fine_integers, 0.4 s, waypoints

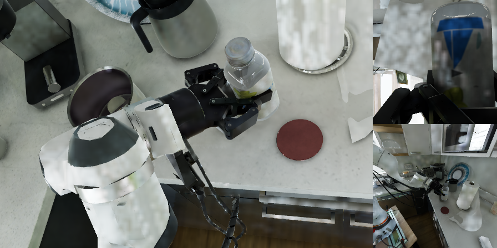R 508 -351 188, 22 -90 -38, 97 23 0, 62. Camera 168 -322 701, 53 17 -83, -28 -89 -35
50792,-35124,18785,12786,16196,-8531,6189

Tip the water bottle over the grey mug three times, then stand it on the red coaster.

50576,-35011,18714,12813,16204,-8559,2145
